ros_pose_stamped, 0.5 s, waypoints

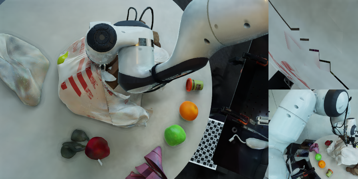R 691 163 119, 17 -6 -98, 31 95 -1, 59. Camera 472 361 1045, 7 -16 -98, -91 -41 0
pose: {position: {x: 0.6907, y: 0.1634, z: 0.1185}, orientation: {x: 0.155, y: 0.984, z: -0.017, w: 0.088}}
gripper: {position: 0.0587}

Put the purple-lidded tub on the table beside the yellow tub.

pose: {position: {x: 0.6142, y: 0.1306, z: 0.2090}, orientation: {x: 0.093, y: 0.994, z: -0.009, w: 0.049}}
gripper: {position: 0.0189}
